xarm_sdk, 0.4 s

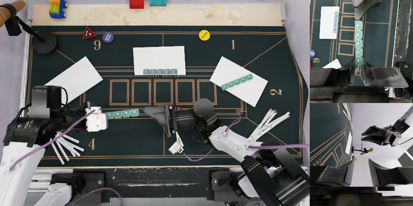R 261 32 145, -11 99 -9, -7 8 99, 50. L 246 192 151, 11 -73 -68, -99 -9 -7, 23. Camera 209 17 813, 12 -1 -99, -1 -100 1
right.set_servo_cartesian([261.2, 32.3, 144.9, 95.3, 3.7, -173.1])
right.set_gripper_position(456)
left.set_servo_cartesian([246.5, 191.9, 150.9, -174.1, -47.0, -89.1])
left.set_gripper_position(211)

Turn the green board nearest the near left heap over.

right.set_servo_cartesian([262.2, 52.2, 143.9, 95.3, 3.7, -174.7])
right.set_gripper_position(457)
left.set_servo_cartesian([246.8, 192.3, 149.8, -174.4, -46.9, -88.8])
left.set_gripper_position(146)
